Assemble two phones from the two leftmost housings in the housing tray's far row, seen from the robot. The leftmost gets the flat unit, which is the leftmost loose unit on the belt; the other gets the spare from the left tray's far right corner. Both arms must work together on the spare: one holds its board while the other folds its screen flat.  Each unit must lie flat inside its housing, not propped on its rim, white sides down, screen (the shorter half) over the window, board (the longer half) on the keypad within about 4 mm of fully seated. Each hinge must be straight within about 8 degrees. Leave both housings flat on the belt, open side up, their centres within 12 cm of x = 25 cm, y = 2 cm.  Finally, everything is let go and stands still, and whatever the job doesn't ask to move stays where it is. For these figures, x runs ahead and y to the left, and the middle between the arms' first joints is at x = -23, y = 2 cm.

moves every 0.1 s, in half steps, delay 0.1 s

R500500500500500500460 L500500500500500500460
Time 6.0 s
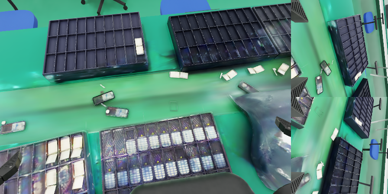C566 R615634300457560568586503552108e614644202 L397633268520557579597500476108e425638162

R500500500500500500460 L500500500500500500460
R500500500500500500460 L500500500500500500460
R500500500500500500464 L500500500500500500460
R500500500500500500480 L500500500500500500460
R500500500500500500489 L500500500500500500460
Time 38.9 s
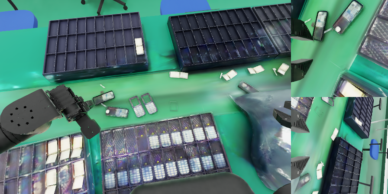C566 R615634300457560568586503552052e614644202 L432670302483593532417503445041e387591225

L457510397497530506500e484510378
L473514393497528506500e495516382
L485514397497526504500e504518389
L501516401496524499500e511526397
L509514414496522497500e518530406
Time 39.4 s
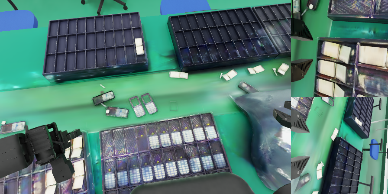C566 R615634300457560568586503552052e614644202 L425673276487593533406499467041e385595197

L515514423498520500500e522530418
L518512432500518500500e525528427
L521510442498516498500e525526439
L517508456498512498500e521522455
L514506472500508498500e517516466
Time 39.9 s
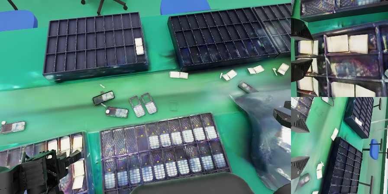C566 R615634300457560568586503552052e614644202 L428676260493594533402499482041e390601180

L509504483e511508479
L503502492e505504491
hold
hold
hold
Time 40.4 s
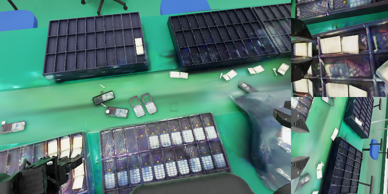C566 R615634300457560568586503552052e614644202 L429677258494594534401500484041e392603177

hold
L499512504e497502506
L498536514e493502519
L498544516500502500500e491502523
L499526504e494500513
L502508500
hold
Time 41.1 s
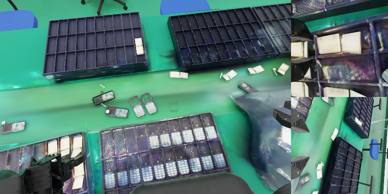C566 R615634300457560568586503552052e614644202 L429683260494594534401500485041e391603179

hold
hold
hold
L500500498500500500485
L498500498500500500486
L500500500500500500489
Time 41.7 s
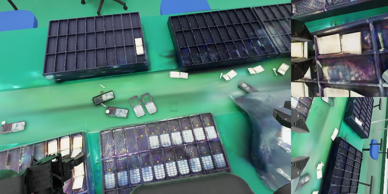C566 R615634300457560568586503552052e614644202 L429683260494594534401499485035e390603180

L500500500500500500492
L500500500500500500492
L500500500500500500492
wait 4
L500492502488500498490
L499482504476500496490
L494472513470500498490
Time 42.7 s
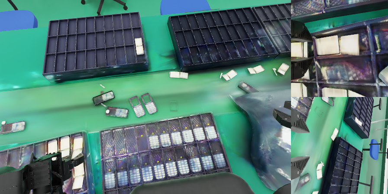C566 R615634300457560568586503552052e614644202 L430681259496597525401500485035e388600187

L493470517466500495490
L493470519464500495490
L493470519464500497490
L493474519466500497490
L491476519466500497490
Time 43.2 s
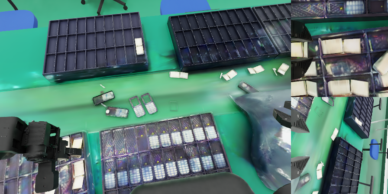C566 R615634300457560568586503552052e614644202 L430674261501600492401500485035e385591213

L493478517464500497490
L494480515462500496490
L494482513462500494490
L492486513462498496490
L492488513462498496490
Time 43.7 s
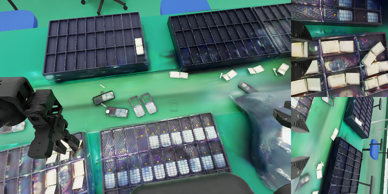C566 R615634300457560568586503552052e614644202 L429668265506591459401500486035e391585237

L492490515462500496490
L492494515462500496490e564490599
L492496513464498499490e572496598
L491482509479498503490
L491472503493500503490
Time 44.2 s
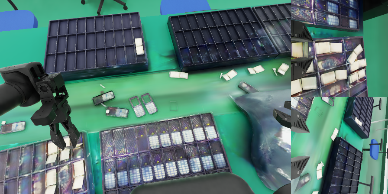C566 R615634300457560568586503552052e614644202 L429664268509574434401500486035e403582257

L496452501
L500442502e512438502
L500464502e513452506
L494486501
hold
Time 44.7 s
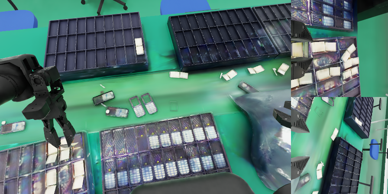C566 R615634300457560568586503552052e614644202 L428656268509574433401499486035e405575258

hold
hold
L514498502500494498490e498498498
L549496507499482490490e498500498
L594490518497466481490e498502500
L632482536492450474490e500506500
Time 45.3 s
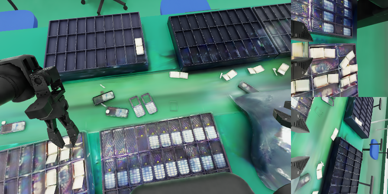C566 R615634300457560568586503552052e614644202 L438655270523572435404506472035e405575258

L657474556488438470490e498508500
L669466576486428470490e498510500
L663458599484422469490e496508499
L646456621480420471490e498510500
L622462633478422474490e500512502
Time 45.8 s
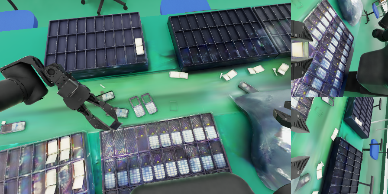C566 R615634300457560568586503552052e614644202 L480645294578551463448520417035e404577258

L593474633477426480490e498510500
L564486625476430486490e496508497
L541498607477440491490e496506497
L524508582479452495490e498506500
L514512559482466497490e500506500
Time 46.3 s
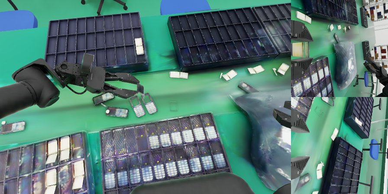C566 R615634300457560568586503552052e614644202 L495642325592538508507504400035e404579258

L505510531490480499490e500504500
L502504510496492499490e500502500
hold
hold
hold
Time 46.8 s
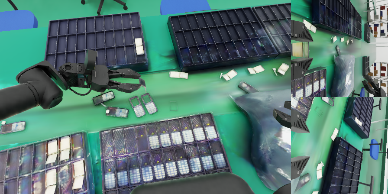C566 R615634300457560568586503552052e614645202 L496643329591538514516500401035e404579258

hold
R497502504e500502502
R488508514501494504500e499506510
R472516528503486509500e495512521
R457524542502478512500e493516533
R439528554504472517500e491520545
R422530565507466519500e488522553
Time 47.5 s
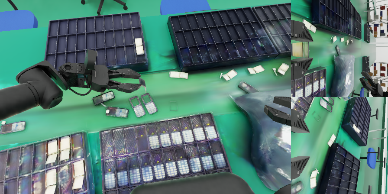C566 R607638308443555562577508564052e613647208 L496643329591538514515500401035e404579258

R403532570509462522500e483522560
R386532572509458524500e482522568
R370530572511456524500e479520574
R356526568511454522500e477516575
R344522560511454522500e476512579
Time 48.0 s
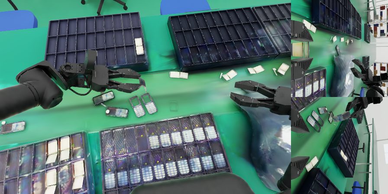C566 R578646325416537539546513588052e608652224 L496643329591538514515500401035e404579258

R337518549513454522500e474508579
R337518536511456520500e473504575
R343518525510458518500e473500573
R351514512510462514500e474496569
R362516504510466512500e474494563
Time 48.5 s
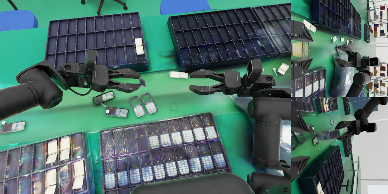C566 R538650334402519507509507599052e602653241 L496643329591538514515500401035e404579258

R377516496509470509500e477492557
R396520491505474507500e480490550
R415518489505478505500e484490542
R435516490506484503500e485492534
R453512491504488503500e490494525
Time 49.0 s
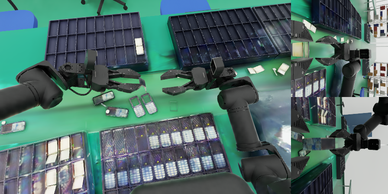C566 R514655332402513487487501599052e597651253 L496643329591538514515500401035e404579258

R473506494502492502500e494496515
R490504499e497498508
hold
hold
hold
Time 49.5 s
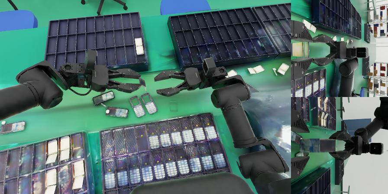C566 R510656331402512484484500599052e595651255 L496643329591538514515500401035e404579258

hold
R476500498e493502503
R434502492499500506500e479504507
R421502488499498508500e473504506
R453504489e483502504
R488500498
hold
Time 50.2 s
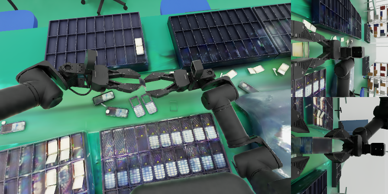C566 R499656329402508483483500599052e592651256 L496643329591538514515500401035e404579258

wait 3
R500500502
R500500502500500500475
R500500502500500500475
R500500500500500500480
R500500500500500500490
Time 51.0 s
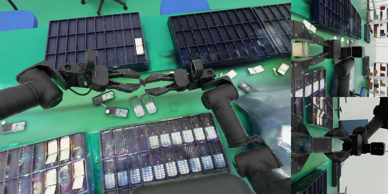C566 R499656330402509483483500599037e592651257 L496643329591538514516500401035e404578258

R500500500500500500490
R500500500500500500490
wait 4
L504498501498500512490
L506496501496500524490
L510494501498502528490
L510494501498500528490
L510496501496500530490
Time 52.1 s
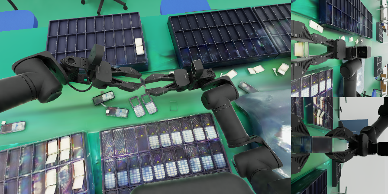C566 R499656330402509484484500599037e592651257 L497643329583554513516499401035e407569258

L510496501496500530490
L510496501496502530490
L510498501496502530490
L506498501499500518490
hold
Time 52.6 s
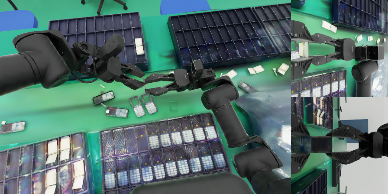C566 R499656330402508484484500599037e592651257 L499642330568572510516499401035e415557260

L500500500500500500517
L500500500500500500517
L500500502500500500514
L500500502500500500506
hold
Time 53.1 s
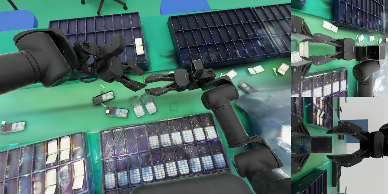C566 R499656330402508484483500599037e592651257 L499642330568572511516500401051e415556260

hold
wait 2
L490490499
L480480497
L470464498504498484500
L464458495506500471500
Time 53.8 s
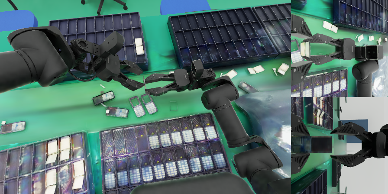C566 R499656330402508484483500599037e592651257 L497637329571569511515500401051e412557257

L458462494503498464500
L462466494503498464500
L462464496505498464500
L462464496505500464500
L462462496506500462500
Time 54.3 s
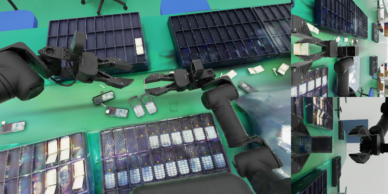C566 R499656330402508484483500599037e592651257 L488627327590542513514500401051e400569249

L462462496506498462500
L462464496505498464500
L462462496505498464500
L462462496505498464500
L462464496505500464500
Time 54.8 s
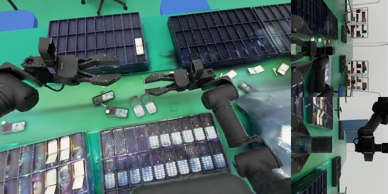C566 R499656330402508484483500599037e592651257 L478615326598509515515500401051e395580246

L478482497503500480500
L492500501
hold
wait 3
R500502502494510487490
R500502502486520474490
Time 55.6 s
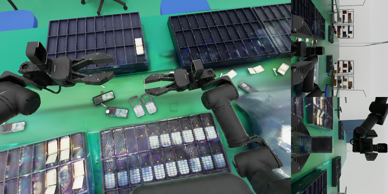C566 R499656331402512487487503599037e593651256 L476613326599500515515500401051e394584245

R503500494486520470490
R503500494486518470490
R503500496486520472490
R501496496488520472490
R500494498488520470490
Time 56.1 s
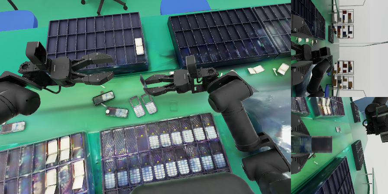C566 R500658330407538502510518598037e598650256 L475613326599500515515500401051e394584245

R500492500488520470490
R498490500488520472490
R494490499486518472490
R494488501486518472490
R496484501488520474490
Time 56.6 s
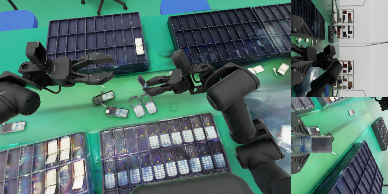C566 R500659330423563511534526590037e593645266 L475613326599500515515500401051e394584245

R496488501494512485490
R511496506489518476490e537418576
R513492506485524467490e513410587
R514490504480528461490e498400593
R517488507476534456490e498384595
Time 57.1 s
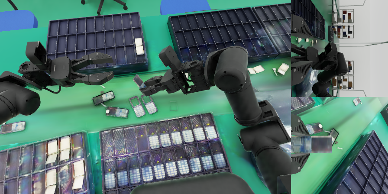C566 R497659329433573514545525586037e594633279 L475613326599500515515500401051e394584245

R523486509475538452490e496372592
R532492513472542445490e487368587
R540498516470544441490e476370579
R542504516472542441490e464380565
R532506515484526461490e474422539
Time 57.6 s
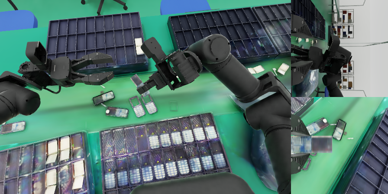C566 R499658329463592511572521566037e591616292 L475613326599500515515500401051e394584245

R512502512498506486490
R501500504
hold
hold
hold
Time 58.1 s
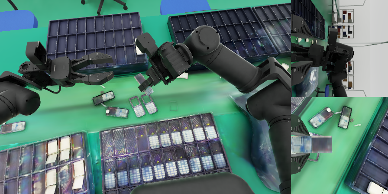C566 R501658330469594511575517564037e587609296 L475613326599500515515500401051e394584245

hold
R499518496496504497490e496502499
R496564483488510488490e482504501
R500618470479516477490e465508503
R514652464477522466490e453510503
R533656470484524461490e451508503
R543632482491520464490e460506500
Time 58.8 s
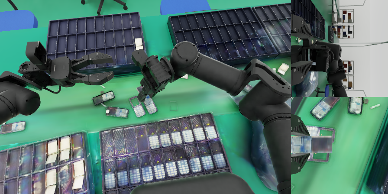C566 R503685324490600500587508549037e582610296 L475613326599500515515500401051e394584245

R535584493495514477490e474504500
R518534501499506490490e490502501
R504506503
hold
hold
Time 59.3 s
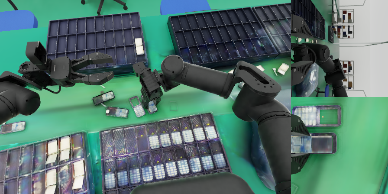C566 R507696324501600499590500544037e577611297 L475613326599500515515500401051e394584245

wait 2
R498500500
hold
R496502497
R494502497
R496502497
R498504498e497488504
R500506500e499486506
R502504502
R500504500
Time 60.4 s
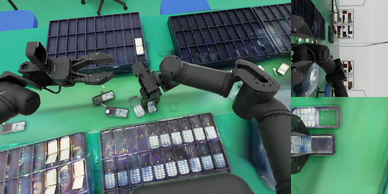C566 R506697323501600499590500544038e576609297 L475613326599500515515500401051e394584245

R500506498
R500508500
R500508500
R500500500
hold
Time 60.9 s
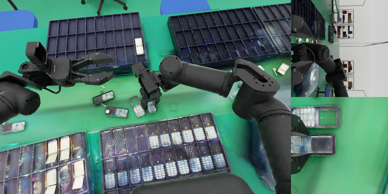C566 R506697323501600499590500544038e576609297 L475613326599500515515500401051e394584245

R500500498
R500500498
R500500498500500500514
R500500498500500500513
R500500498500500500510
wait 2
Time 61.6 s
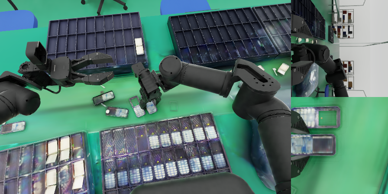C566 R506697323501600499590500544048e576609297 L475613326599500515515500401051e394584245

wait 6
R500494500
R500486500
R499482504500484500500
R501480508500470502500
R502480510502464502500
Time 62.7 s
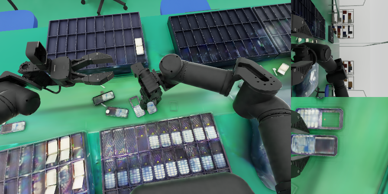C566 R507694323501600498584500554048e575607298 L475613326599500515515500401051e394584245

R504480513502464500500
R504480513500464500500
R502482514502464500500
R504482515502466500500
R502480510500466500500
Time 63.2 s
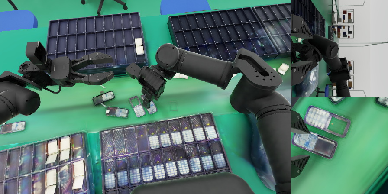C566 R508691325501600499562500578048e571601299 L475613326599500515515500401051e394584245

R502480512500464500500e487460506
R500480512500464502500e493454507
R508478517504462499500
R508480513502464500500
R506482511500464500500
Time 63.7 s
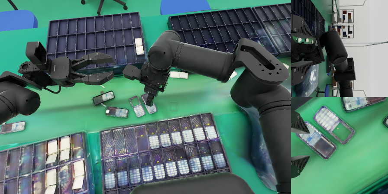C566 R509687328500600499534501594048e570592300 L475613326599500515515500401051e394584245

R508484511502464500500e511436506
R508484513502462500500e512430504
R521482521505462497500
R512488514505478497500
R505496505502494498500
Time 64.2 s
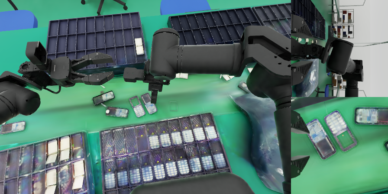C566 R511684331500600500505500600048e572583301 L475613326599500515515500401051e394584245

hold
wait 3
R498502512500502502500e500502500
R496512542499506506500e498512500
R500526583501510510500e498524500
R516540610502510510500e496534499
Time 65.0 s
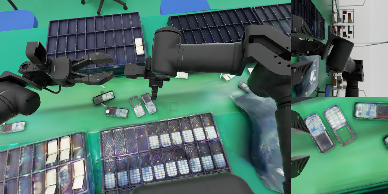C566 R510685340495600500508500600048e572584301 L475613326599500515515500401051e394584245

R544546624503506509500e498542500
R575546620502502502500e498544498
R600544604499498494500e496544497
R610536577498496488500e495540495
R598528549498494486500e497532495
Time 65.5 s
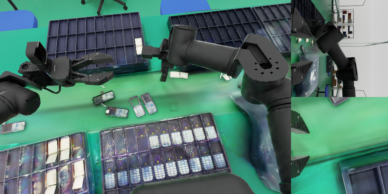C566 R528694368495600501507499600048e572592301 L475613326599500515515500401051e394584245

R567518526498496490500e498522498
R529510508e496512497
R506506501
R498504498
R498502498
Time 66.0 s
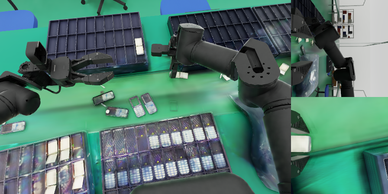C566 R536696372500600500505500600048e571596300 L475613326599500515515500401051e394584245

R500502498
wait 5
R496502499
R496502499
R494502499
R496500499500502500500
R494500499
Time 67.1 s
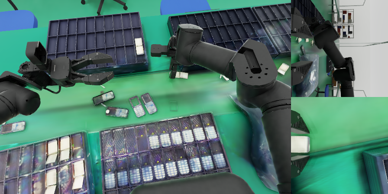C566 R536697371500600500505500600048e570596300 L475613326599500515515500401051e394584245

R496500501
R498502502
R498504502
R498504500
R498504500
